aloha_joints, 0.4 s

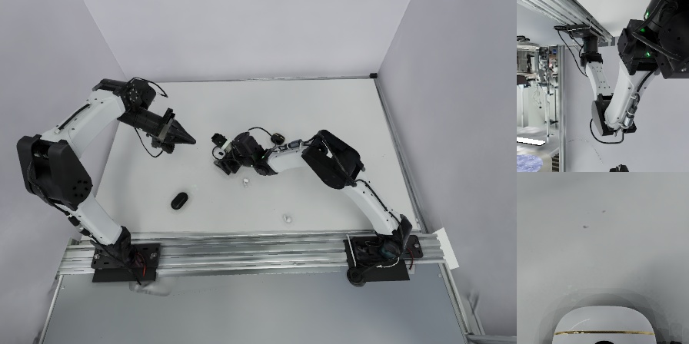R joints 54 143 92 19 -2 -2, 363 120 15, 45 71 -53, 85 -53 0, 75. L joints -14 99 86 -80 68 -86, 257 173 262, -26 -88 -39, 96 -29 1, 0. Camera -197 -12 876, 49 0 -87, -3 -100 -2
[-0.250, 1.728, 1.504, -1.389, 1.180, -1.505, 0.00, 0.949, 2.492, 1.599, 0.330, -0.043, -0.042, 0.80]

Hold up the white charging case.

[-0.250, 1.728, 1.504, -1.389, 1.180, -1.505, 0.00, 0.949, 2.492, 1.599, 0.330, -0.040, -0.042, 0.46]
